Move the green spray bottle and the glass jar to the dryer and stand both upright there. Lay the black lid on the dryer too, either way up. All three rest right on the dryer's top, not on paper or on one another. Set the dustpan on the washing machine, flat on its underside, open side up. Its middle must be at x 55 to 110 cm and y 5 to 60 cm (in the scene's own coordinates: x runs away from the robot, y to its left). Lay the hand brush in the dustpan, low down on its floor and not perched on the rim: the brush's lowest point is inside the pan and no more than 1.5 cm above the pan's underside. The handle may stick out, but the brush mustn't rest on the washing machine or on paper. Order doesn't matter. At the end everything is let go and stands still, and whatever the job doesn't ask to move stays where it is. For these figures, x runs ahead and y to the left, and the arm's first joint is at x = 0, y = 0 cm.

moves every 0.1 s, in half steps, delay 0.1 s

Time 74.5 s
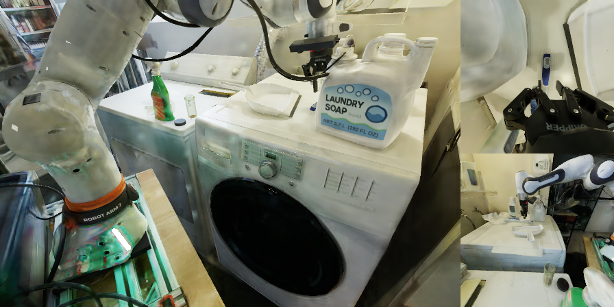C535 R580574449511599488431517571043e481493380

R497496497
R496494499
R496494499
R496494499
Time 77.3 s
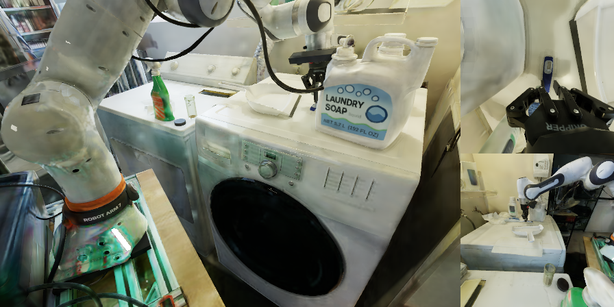C535 R579582448512599488430517569025e481493379

R514520497500500500481
R514516497501500498491
R515516495
R515516495
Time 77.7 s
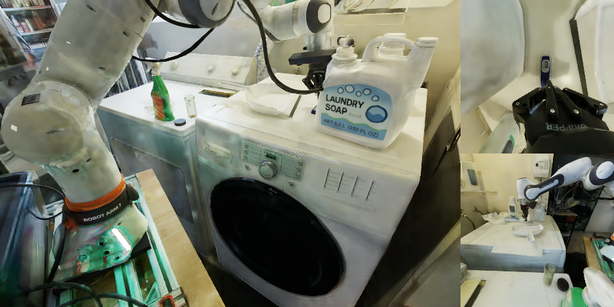C535 R579583448512599488430517569000e481493380

R513516494
R513516494
R513516494
R513516494
R513516494
R513490494
R513464494
R513434494
R511406493
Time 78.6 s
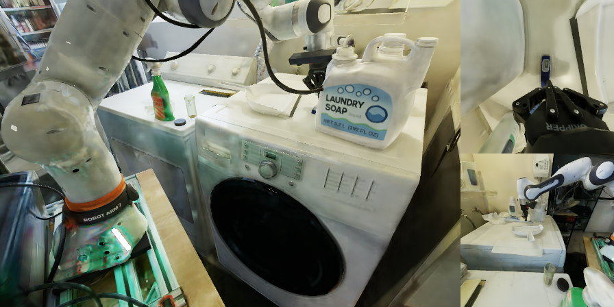C535 R580582448513598488430517570000e481493379

R507414492
R499434491
R495458492498500506500
R489476496498500506500
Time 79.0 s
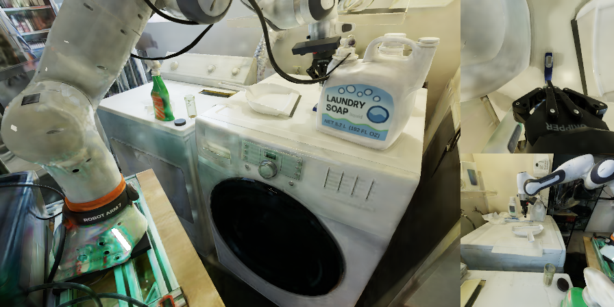C535 R582574448515598489431518570000e480492379

R485484501497500507500
R485486505
R491488507
R495494507
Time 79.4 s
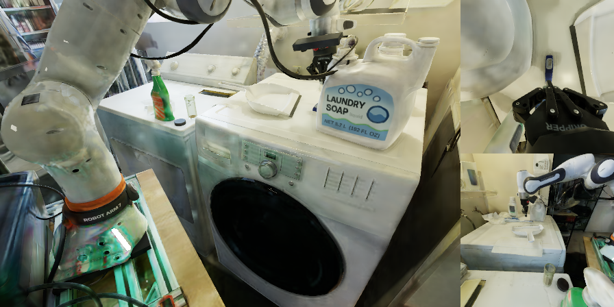C535 R581571447512598488430518570000e480491379

R500500504
R501504503
R504506501
R504506500
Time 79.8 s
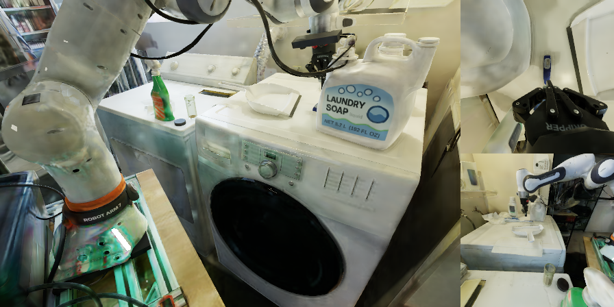C535 R580570447512599488430517569000e480492379

R504504501
hold
hold
hold
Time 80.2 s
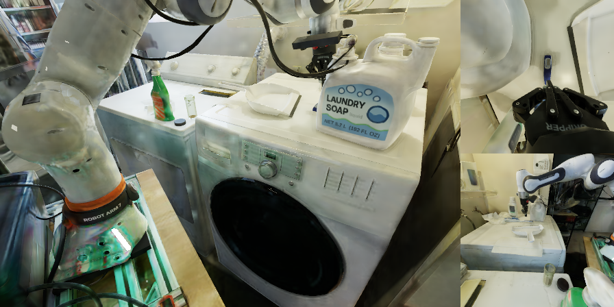C535 R581571447512599487430517570000e480492380

hold
hold
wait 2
R502512501499500497540
R503524503497500497540
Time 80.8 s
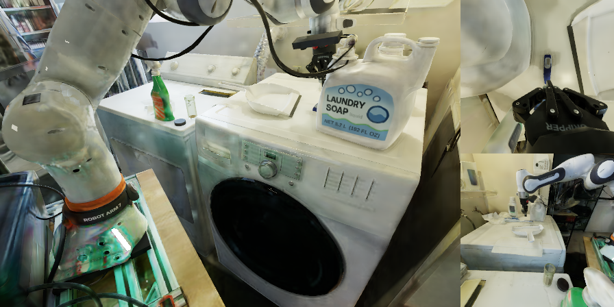C535 R581571448512599488430517570001e481492380

R505552504497500497540
R509574503500500496531
R514576503500500494521
R516572497500502494512
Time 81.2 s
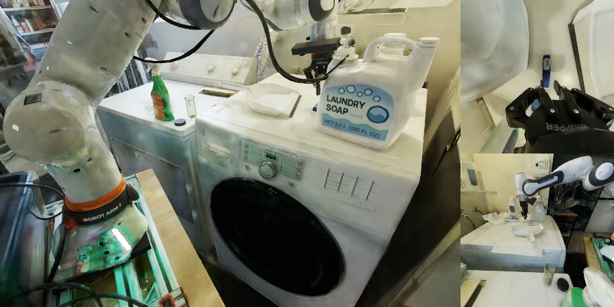C535 R581577448511598487430517569037e481494381

R512552496500502494500
R511534493500502494500
R513528488500502494500
R514528486500504494500
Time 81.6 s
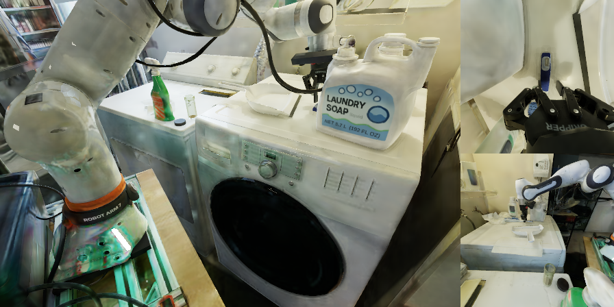C535 R581584449511599487429517568044e482497382

R514526486500504494500
R512524485500504496500
R512522485500504496500
R512522485500504496500
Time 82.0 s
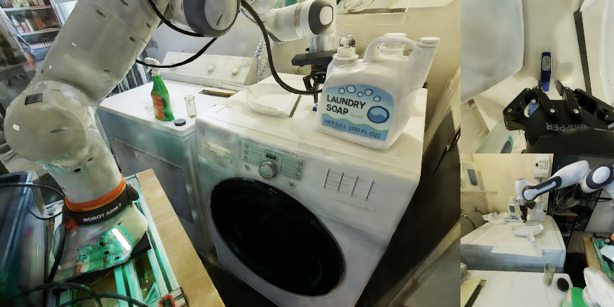C535 R581584449511598487429517569044e483498382

R512520485500504496460
R511520487500504496460
R509520486500502496460
R507520488500502496469
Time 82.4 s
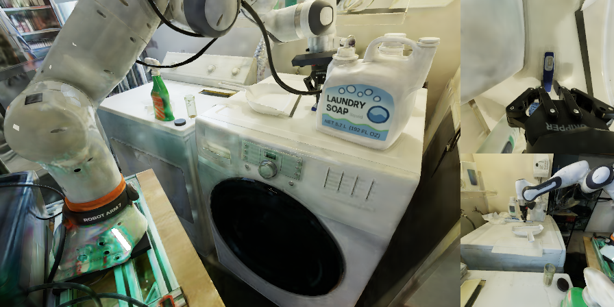C535 R582585449512598487430518569028e483498382

R507518488500502496475
R507518488500502496475
R507518488499502497475
R505518487
R505518487
R505518487
R505518487
R505492487
R505466487
R505438487
R505410487
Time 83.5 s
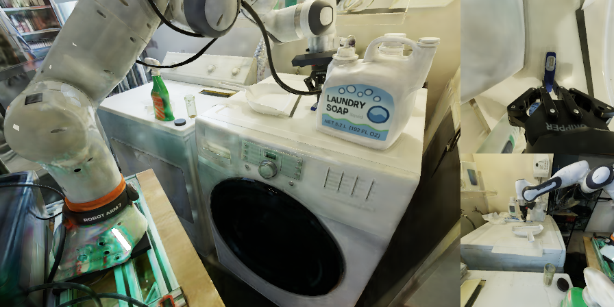C535 R582584449513598487430518569025e483497382

R500418487
R496438492
R491462495
R491478497
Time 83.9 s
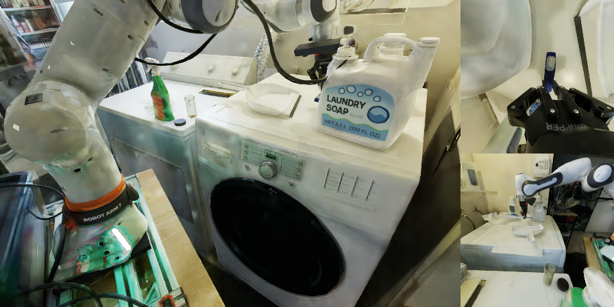C535 R584576448514598486431520570025e482496382

R491482497
R490482498
R490482498
R492484499
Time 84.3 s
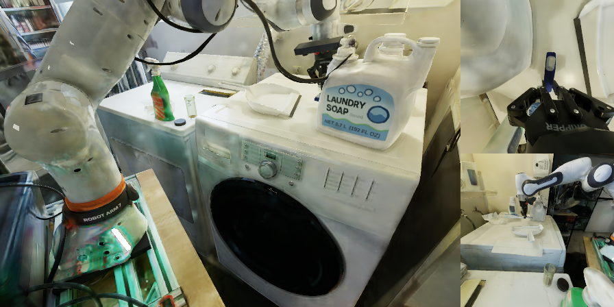C535 R584575447514598486431520570025e482496382

R494490500
R494498500
R496504500
R496506500
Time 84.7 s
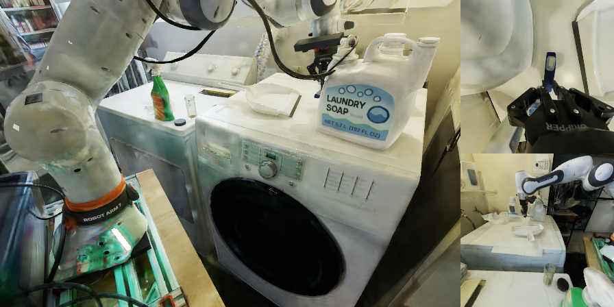C535 R583573447513598486431519569025e481495381

R496506499
R498504499
hold
hold
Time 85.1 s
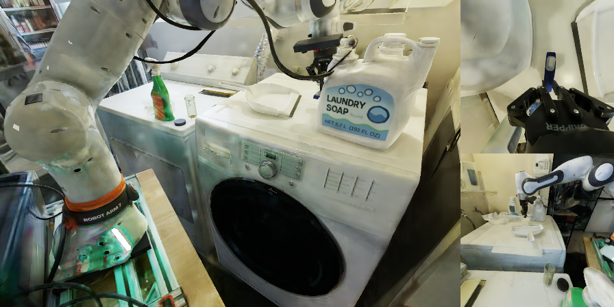C535 R583573447513598486430519569025e481494381

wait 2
R478484496
R454468491500496500490
R428464488
R410464484498494499490
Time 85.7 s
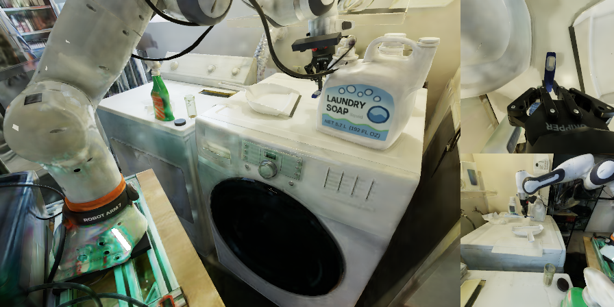C535 R578571447512598486429519568025e478490380

R401472478497494501490
R396482474496494500490
R397488472496496500490
R397490472496496499490
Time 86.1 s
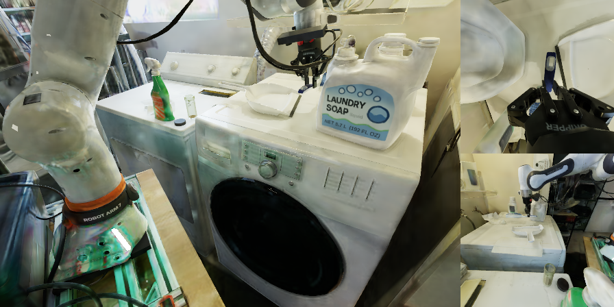C535 R566567445511598484426519565025e471480376

R427492479
R429490480499496497490
R428488482501496498490
R417488482500494500490
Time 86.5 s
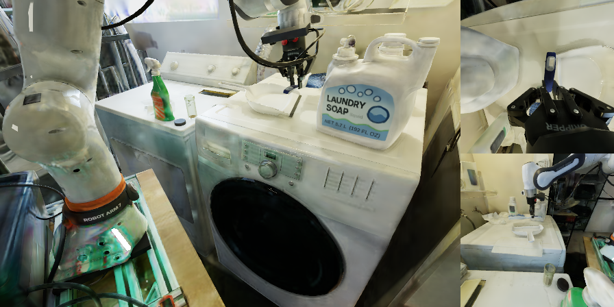C535 R553566442510598481424520562025e463471372

R438490488
R436486489499494497490
R432486488499492497490
R421486490498490499490
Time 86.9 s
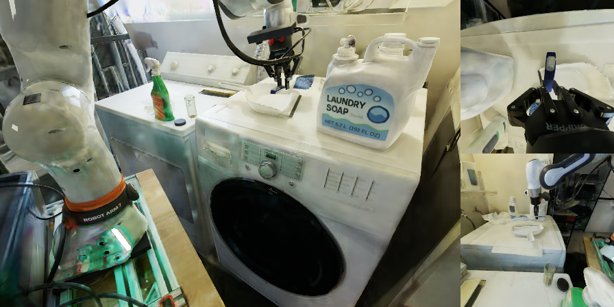C535 R541565439509597479422520559025e456466369

R440486495501492498490
R438494494499490497490
R440500495498488499490
R437506496498488499490
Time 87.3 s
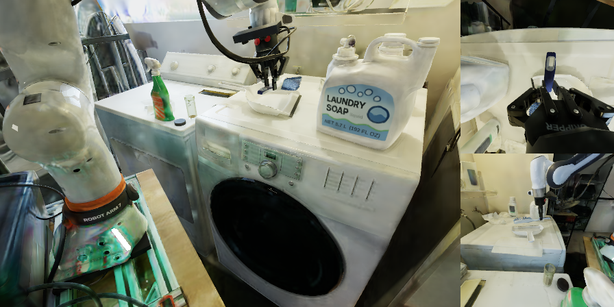C535 R530564437509597477419520555025e449462366

R445506499500488500490
R463512503503492499490
R479516505503494499490
R492518510503494497490
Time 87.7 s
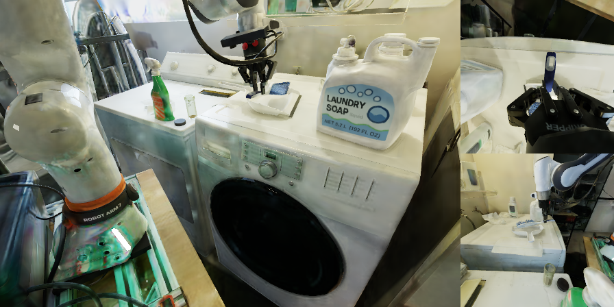C535 R521567435508596475417521551025e444460365

R497518514505496498490
R503516516505496498490
R502512518505496498490
R504510518503496497490
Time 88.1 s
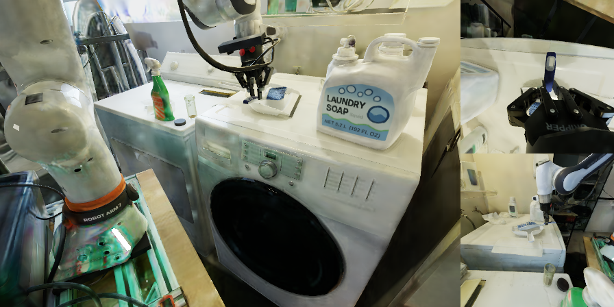C535 R519570433508596474416520550025e443459365

R504510518503496497490
R505508521504496495490
R509502521504498495490
R513498522504498495490
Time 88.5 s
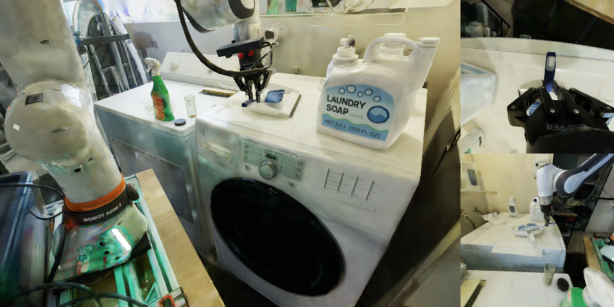C535 R517573433508596475415520549025e443459365

R514496520504498495490
R514496520504498495490
R514496520504498495490
R511496517
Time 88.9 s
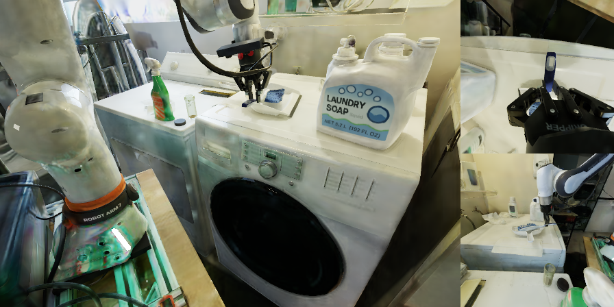C535 R518573434508597475415520549025e443459365

R510498512501500496519
R510498508501500498519
R509498503501502498519
R507500503498502499511
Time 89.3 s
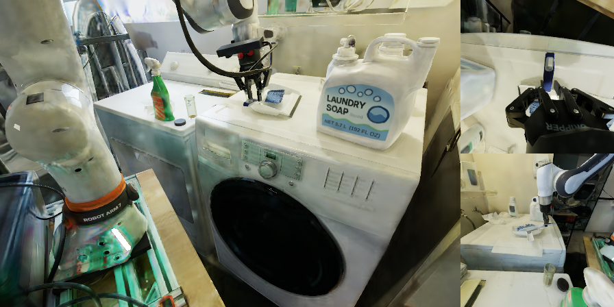C535 R518572436510597477415520549037e443459365

R504502501
hold
R499504502
hold
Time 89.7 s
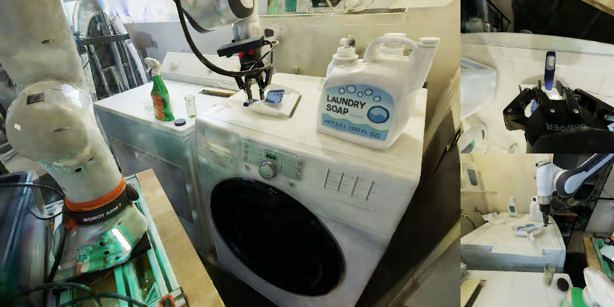C535 R519572436511597477416521549044e443459365

hold
hold
R498498495
R497498497
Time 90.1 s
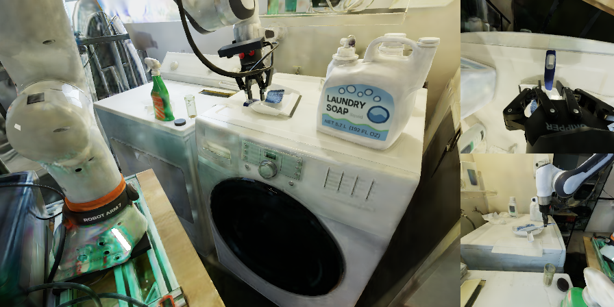C535 R519573436510597476416521549044e444460365

R499498497
hold
hold
hold
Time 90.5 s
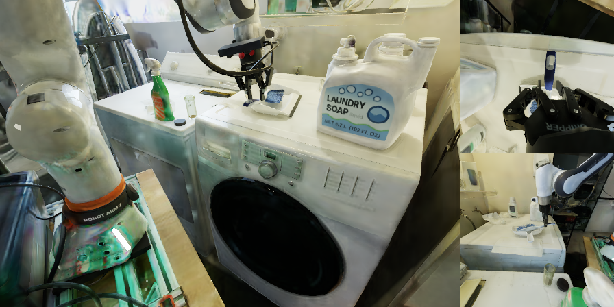C535 R519572436510597476416521549044e444460365

hold
R499470497
R499440497
R503402486506498502500
R503374474509498503500
R507374441518498509500
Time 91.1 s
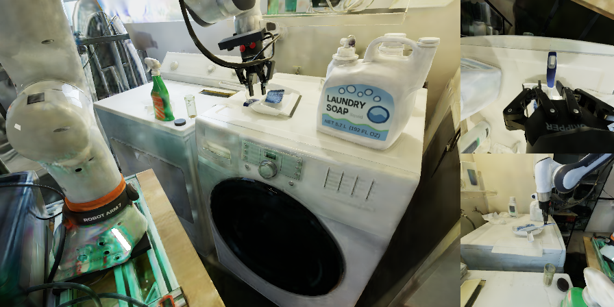C535 R521563435510596476416521550044e441459363

R514386411526498512500
R517412397527496512500
R512440398526496510500
R502462413522496508500
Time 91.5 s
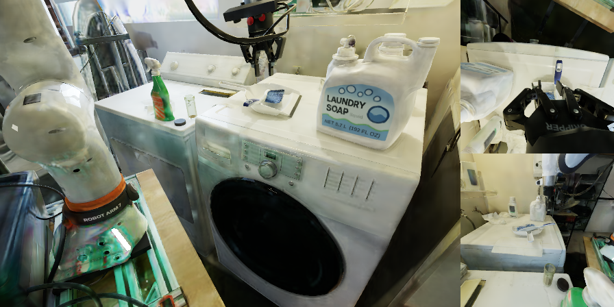C535 R525548425506599485416513552044e434456357

R493476433519496507500
R491482450517496506500
R491486460516496504500
R492488465514496503500
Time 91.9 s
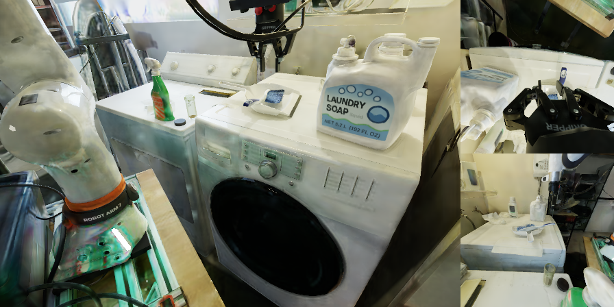C535 R527543415502600492415506553044e429454353

R492490469512496502500
R491492473510496502500
R492492476510496502500
R491492478510496502500
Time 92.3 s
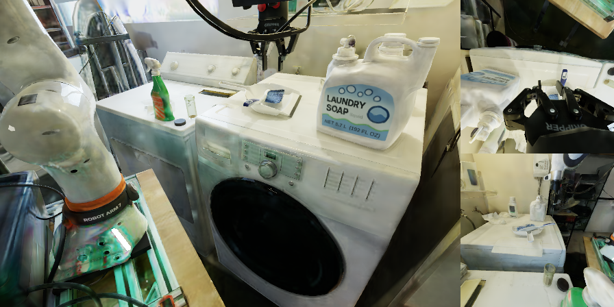C535 R528542412501600495415504553044e427454351

R491492478510496502500
R491492479509498503500
R489496483507498503500
R488498487508498501500
